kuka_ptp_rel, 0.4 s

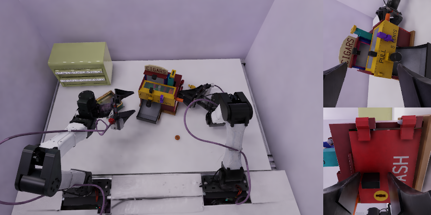R joints 2 131 46 84 -46 90, 438 -145 85, 67 74 -1, -1 0 -100, 47. L joints -12 77 36 27 66 73, 313 97 213, 19 -98 -10, -51 -1 -86, 86. Camera -156 -6 958, 51 -3 -86, -4 -100 1

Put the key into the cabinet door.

R: PTP_REL {A1 0.19, A2 -0.31, A3 0.06, A4 -0.97, A5 -0.20, A6 -0.50}
R: GRIP(46.6)
L: GRIP(86.8)
